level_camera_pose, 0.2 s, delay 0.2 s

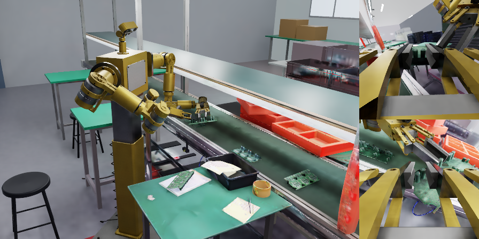R 87 715 1974, 75 42 51, 65 -29 -71, 20. L 147 708 1971, -7 4 -100, -98 18 7, 25. Camera 853, 0 34 94, 100 0 0
R522679743575542551565471429020 L537677743493504400402518507025

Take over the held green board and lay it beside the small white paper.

R522679743575542552565471429000 L537677743493504400402518507040
